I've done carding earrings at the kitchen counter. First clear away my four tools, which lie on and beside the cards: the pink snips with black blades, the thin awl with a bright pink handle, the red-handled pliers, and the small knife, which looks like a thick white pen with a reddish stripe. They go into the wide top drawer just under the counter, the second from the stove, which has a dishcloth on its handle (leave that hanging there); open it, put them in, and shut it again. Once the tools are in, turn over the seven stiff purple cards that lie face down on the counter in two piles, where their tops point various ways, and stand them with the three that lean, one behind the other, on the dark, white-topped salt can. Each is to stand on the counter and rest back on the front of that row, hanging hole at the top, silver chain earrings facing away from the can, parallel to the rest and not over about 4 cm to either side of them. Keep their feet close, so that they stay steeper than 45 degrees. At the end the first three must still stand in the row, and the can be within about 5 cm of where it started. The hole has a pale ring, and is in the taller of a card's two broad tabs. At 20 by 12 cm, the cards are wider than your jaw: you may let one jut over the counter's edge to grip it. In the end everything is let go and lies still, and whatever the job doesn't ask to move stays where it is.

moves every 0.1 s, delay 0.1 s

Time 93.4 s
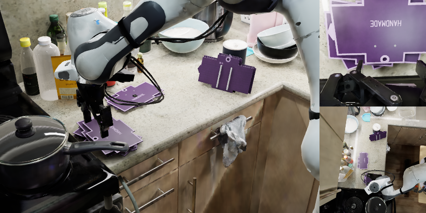C532 R451677501501600499561499421089e542556449

R491519496500497501500
R491519496500497501500
R491519496500497501500
R492518496
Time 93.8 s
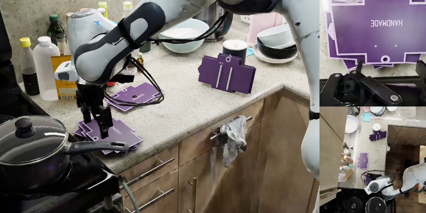C532 R451679501500600499562499421089e542557450

R493513497
R495506498
R497500500
R500496501
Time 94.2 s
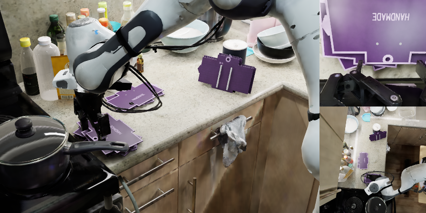C532 R449683500500600499563499422089e540559451

R502496501
R503497500
R504498500
R504498499
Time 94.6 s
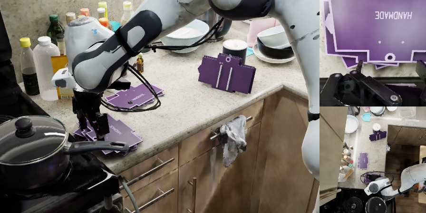C532 R448682501499600499563500422089e540559451

R504498499
R504498499
R504498499
R504499499
R504499499
R504499499
R504500498
R503500498
R502500498
hold
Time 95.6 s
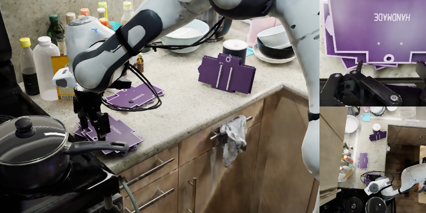C532 R449682500500600499563499422089e540559450

hold
hold
R500507501
R500514502
R499513502
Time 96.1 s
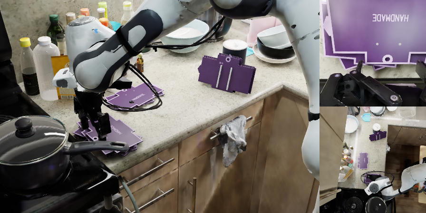C532 R450683500501600499563499422089e540559450

R497511502
R494509502
R493508502
R492507502
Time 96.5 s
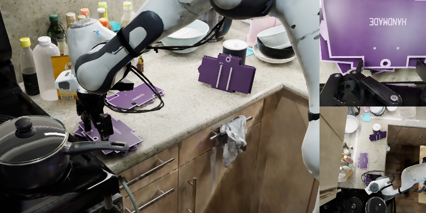C532 R451684500501600499563498422089e540559451

R492507502
R492507503
R493505504
R494503504
R496501504
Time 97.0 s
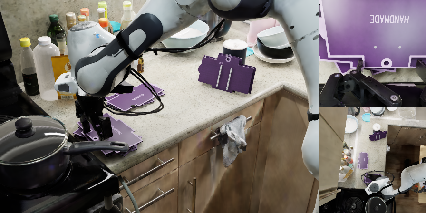C532 R450686500500600499563499422089e540560451

R497500503501501500478
R498500501501501500478
R499500500500501500481
R500500499500501500488
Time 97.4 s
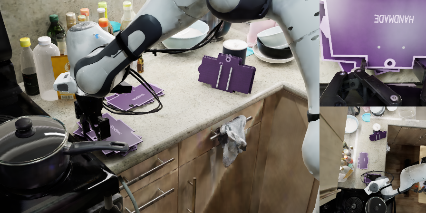C532 R449686501500600499563500423079e539560451

R501479500500501500488
R501457500500501500488
R502458498
R505466494
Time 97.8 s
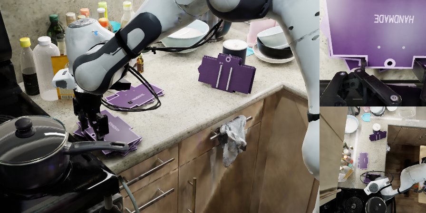C532 R447680503499600502563502422079e540559451

R508479491497501498490
R509490489496501498490
R509495489496501498490
R508495489496501499490
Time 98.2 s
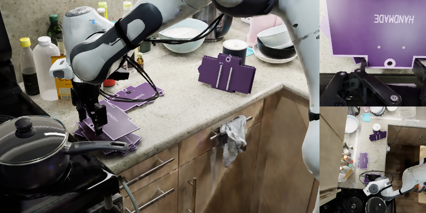C532 R448676503500600502563502422079e541557449

R506495491497501499490
R506495494
R505496496
R504497498
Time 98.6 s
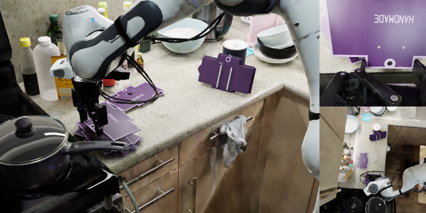C532 R449675501500600499562499422079e541556449

R503499499
hold
hold
hold
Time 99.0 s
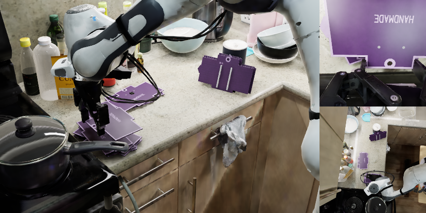C532 R450675501501600499562499422079e542555449

R498501501
R498500501
R498500501
R498500501
R498500501
R498500501
R512502506500508501490
R525503511500516501490
R538505516501524501490
R546505518502528500490
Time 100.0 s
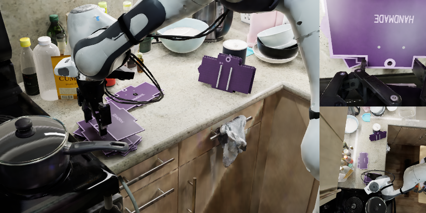C532 R454676503500600498554498416079e544554449

R549504516502529500490
R549503513502530500490
R548502512502530500490
R548502512502530500490
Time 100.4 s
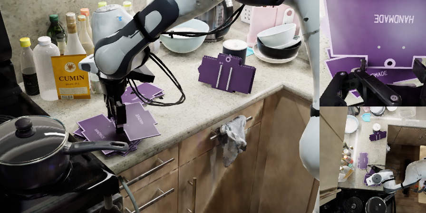C532 R468678509500600498529498404079e549550448

R547502512502530500490
R546502513502531500490
R546502513501531500490
R546502513501530500490
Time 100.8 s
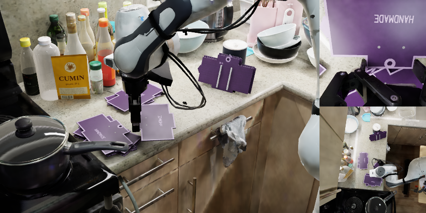C532 R482679513500600498501498400079e553547447

R545502513502530500490
R545503513502530500490
R544503513502530500490
R544503513502530500490
